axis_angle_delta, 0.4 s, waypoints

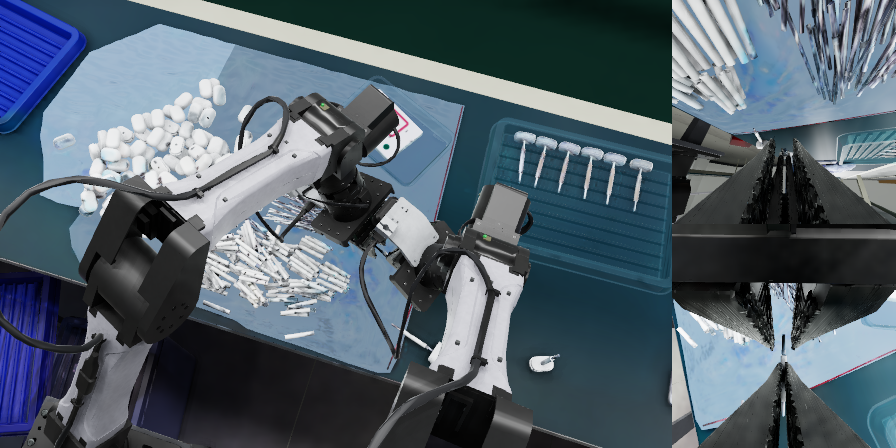R 350 -114 66, 20 54 -82, 93 -37 -2, 6. L 362 -79 64, -19 -44 -88, 93 -37 -1, 20. Camera 75 -115 890, 34 11 -93, 30 -95 0

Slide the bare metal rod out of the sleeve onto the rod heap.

right position: 0.0 0.0 0.0; rotation: 0.19 -0.98 -0.04 0.1; gripper: 0.5
left position: 0.1 0.0 0.1; rotation: 0.25 -0.96 -0.15 0.5; gripper: 1.1
